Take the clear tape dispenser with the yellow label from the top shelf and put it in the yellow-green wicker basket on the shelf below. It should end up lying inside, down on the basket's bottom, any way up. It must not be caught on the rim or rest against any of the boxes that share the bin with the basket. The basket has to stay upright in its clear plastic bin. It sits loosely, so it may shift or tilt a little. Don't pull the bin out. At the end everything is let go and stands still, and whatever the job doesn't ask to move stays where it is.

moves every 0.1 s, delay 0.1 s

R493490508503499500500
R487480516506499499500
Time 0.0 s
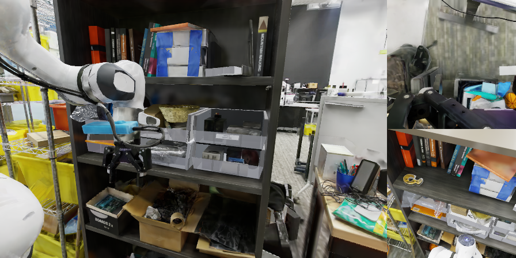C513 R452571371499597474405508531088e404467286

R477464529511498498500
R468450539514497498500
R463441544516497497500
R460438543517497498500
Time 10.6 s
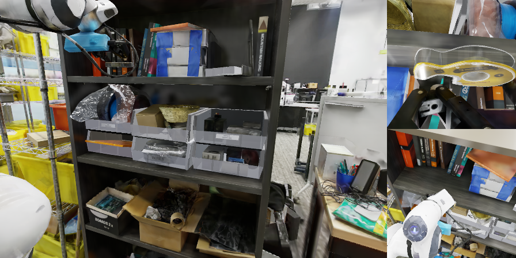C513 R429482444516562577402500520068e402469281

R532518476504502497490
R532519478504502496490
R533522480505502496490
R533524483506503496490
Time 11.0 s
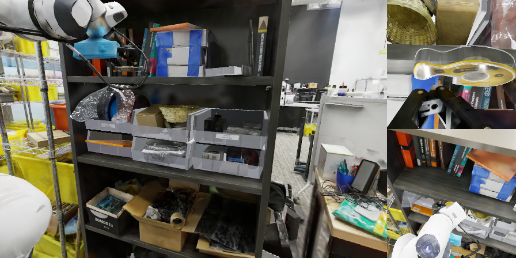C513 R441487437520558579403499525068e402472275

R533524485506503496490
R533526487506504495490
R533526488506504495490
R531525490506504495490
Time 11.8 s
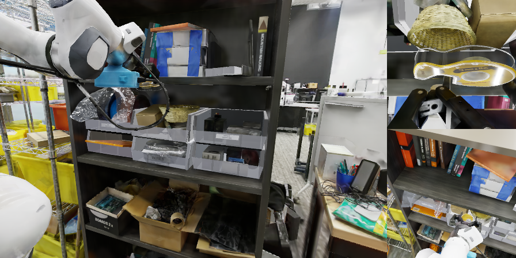C513 R460499430529545584406497534068e403474270

R515510499501502495490
R512508500501501496490
R511507501500501496490
R510506503500501496490
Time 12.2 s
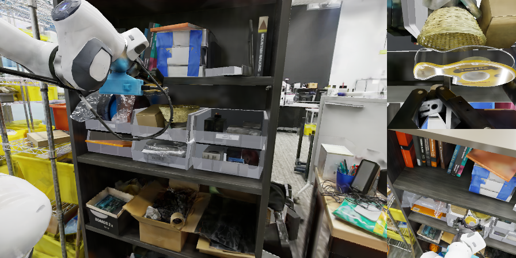C513 R464502428531542585407497536068e403474270

R509506504500500496490
R509506504500500496490
R508505505499500496490
R504503506499500497490
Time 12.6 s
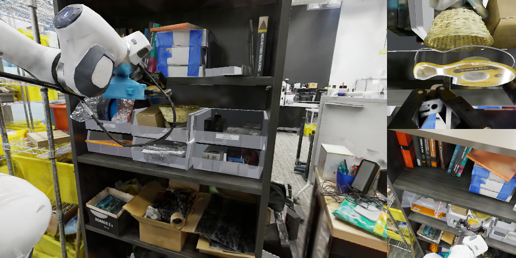C513 R467504426533540585407497537068e404474271

R501501507498499497490
R500500507498499497490
R500500507498499497490
R500500507498499497490
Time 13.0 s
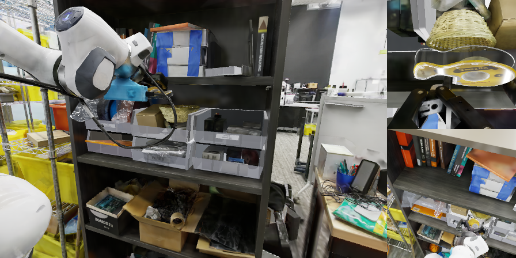C513 R467504427533540585407497538068e404473271

R500499507498499497490
R500498507
R500497506
R500497504
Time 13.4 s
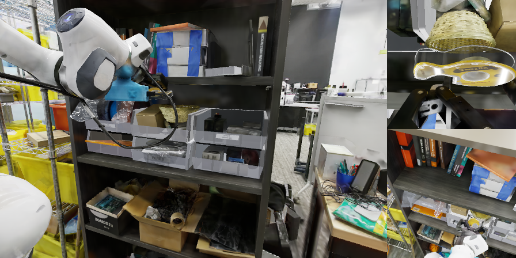C513 R467504428533541585407500536068e404473272

R501498501
R502499500
hold
hold
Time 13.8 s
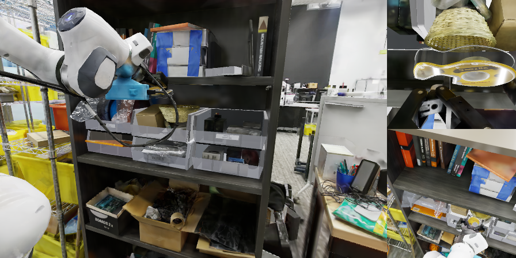C513 R467504429534541585407501537068e404472273

hold
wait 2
R503507511503500499490
R507513524505499498490
R511519536506499497490
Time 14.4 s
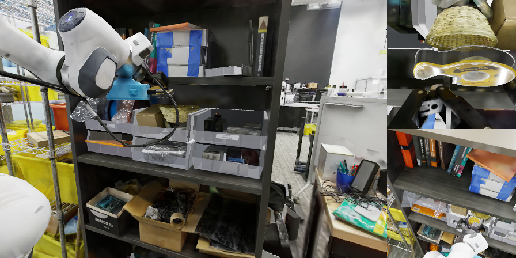C513 R469503430535538586407501537068e406470277

R511525544506498497490
R512522546506498497490
R513517547506498497490
R512510543505498498490
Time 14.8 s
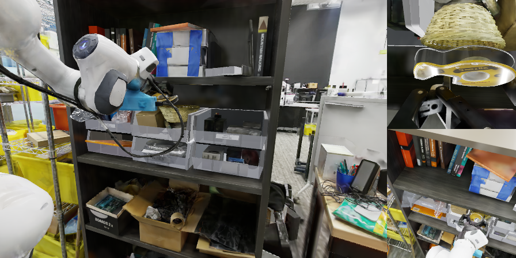C513 R472510440536532588407502537068e413465290

R510506539504498499490
R508501533503499500490
R506497529503499500490
R504496526503498501490
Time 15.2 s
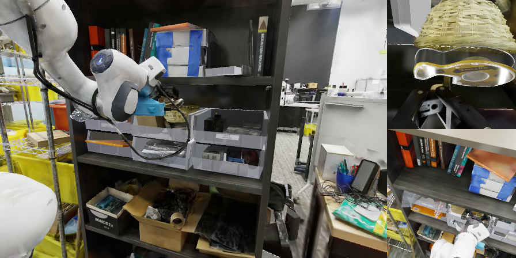C513 R475512450536530588407503537068e419463302

R503496524503498501490
R502501522502498501490
R500506521
R499513519
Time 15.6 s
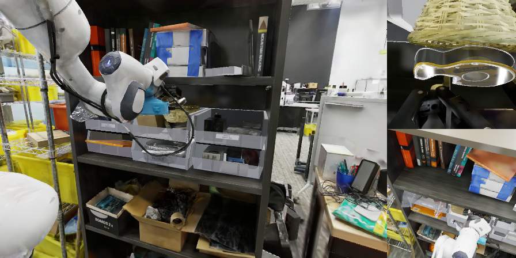C513 R477513455535529589407504536068e422462309

R499518516502498501490
R501520517503500502490
R503519519503501504490
R503514521503502506490
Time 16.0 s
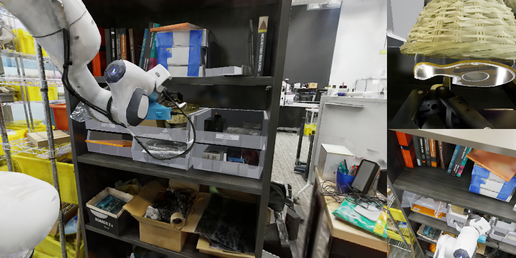C513 R478519459535529589407503536068e424463315

R504508522503502507490
R504503520504502506490
R503501517504502506490
R502502514503502506490
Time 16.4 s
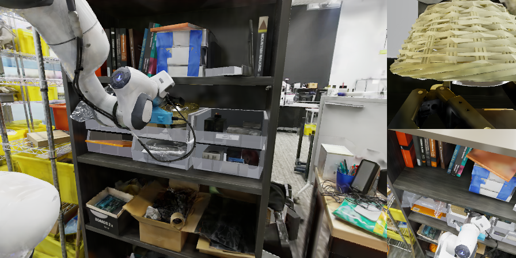C513 R480522463536530589407498538068e425463322

R501503512503502506490
R501503511502502506490
R501503511502502506490
R501502509502502505490
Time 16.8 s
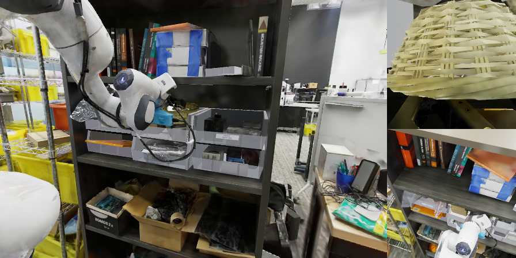C513 R481523466536530588408494539068e426464325

R500501507502501504490
R498499505501501504490
R497498503501501503490
R497498503
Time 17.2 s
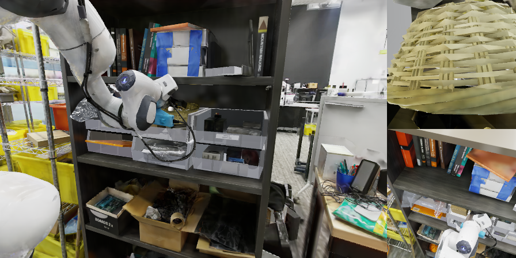C513 R482524467536530588409492540068e426464327

R496499502
R497499502
hold
hold
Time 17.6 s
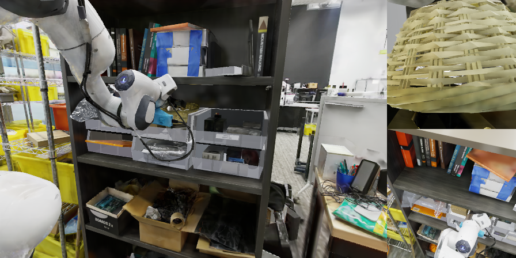C513 R481523468536530588409490540068e426464327

hold
hold
hold
hold
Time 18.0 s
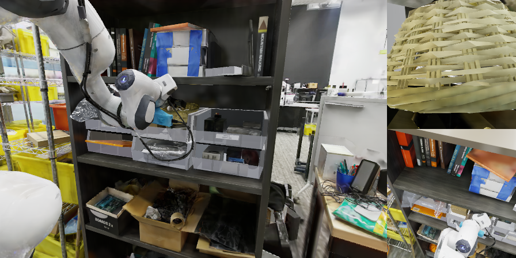C513 R481523468536530588409490541068e426464327

hold
R500500499500499500514
R500500499500499500514
R499500499500499500514
R499500500500499499508
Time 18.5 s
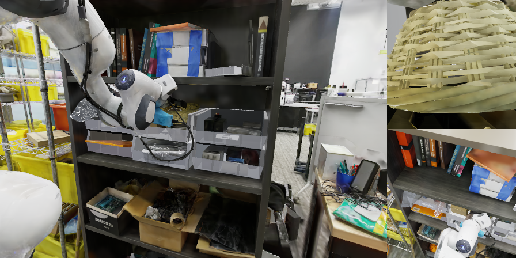C513 R482523468536530588409490541083e426464327

hold
hold
hold
hold
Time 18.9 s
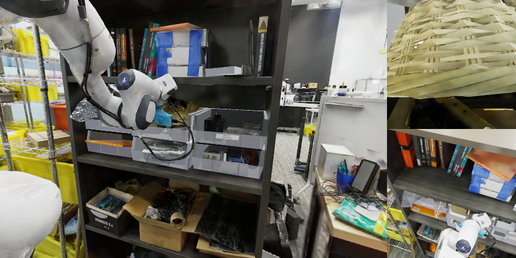C513 R481523468536530588409490540083e426464326

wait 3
R497493491501499498500
R493487482501498496500
R488484468500498495500
R484484456499497494500
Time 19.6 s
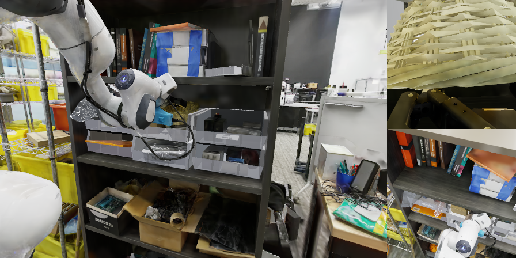C513 R480521467535529589408491539083e426464323

R486489460499498495500
R484489455497498496500
R483490452496498496500
R483490450495499496500
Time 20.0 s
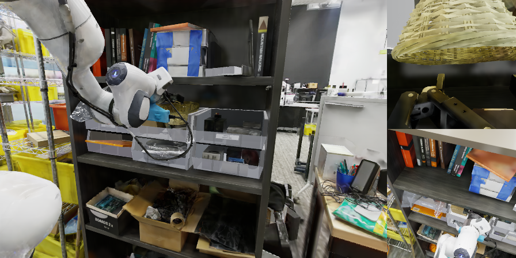C513 R477517457534528590407494537083e423463312

R482487447494499497500
R481485445493499498500
R481483444492499498500
R482477441491500499500
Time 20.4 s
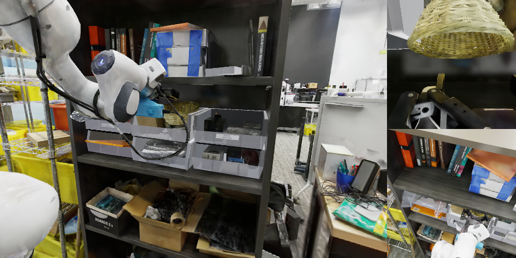C513 R473511445533532589407497536083e418464295

R482471438490500499500
R484465443490501501500
R486461448489502502500
R489474463492501501500
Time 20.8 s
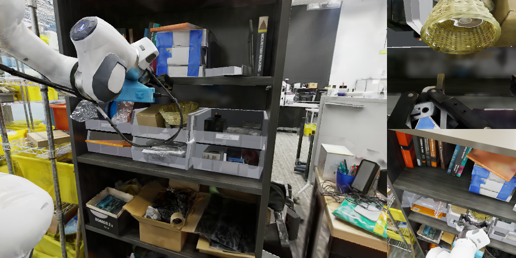C513 R469501431533540585407498537083e408470277

R493486478495501500500
R496498491
R499505499
R500507501
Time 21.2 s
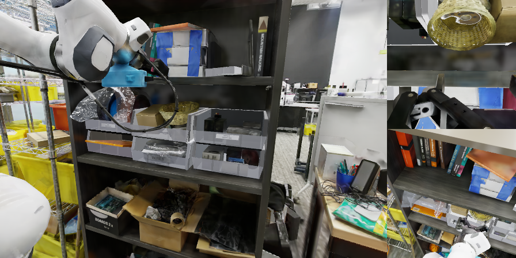C513 R467496425533543584407499537083e402475269

R500506501
R500504501
R501502500
hold
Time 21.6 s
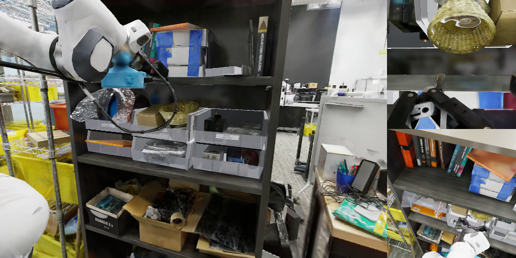C513 R467498426534544583407499538083e401475269

hold
hold
hold
hold
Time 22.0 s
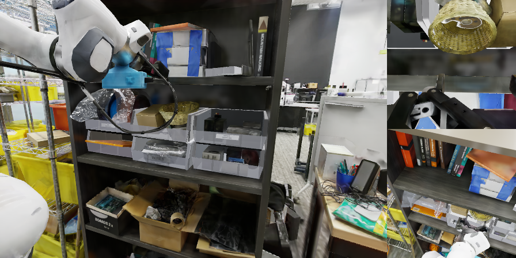C513 R467498426534544583407500538083e401475270

hold
hold
hold
hold
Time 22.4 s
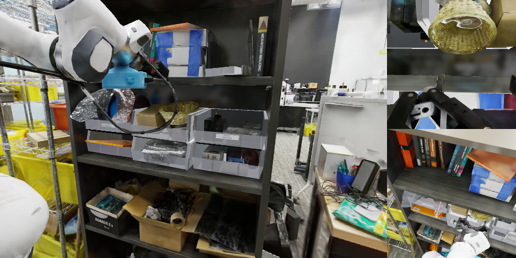C513 R467498426534544583407500538083e401475270

hold
hold
hold
hold
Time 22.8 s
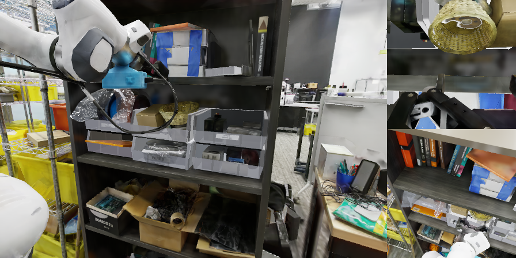C513 R467498426534544583407500538083e401475270

hold
hold
hold
hold
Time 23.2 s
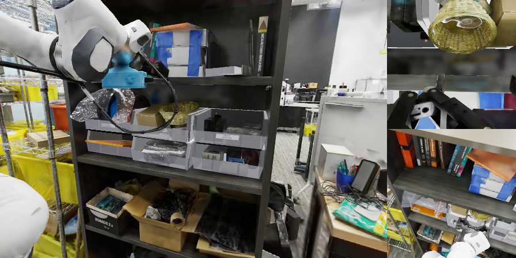C513 R467498426534544583407500538083e401475270

done
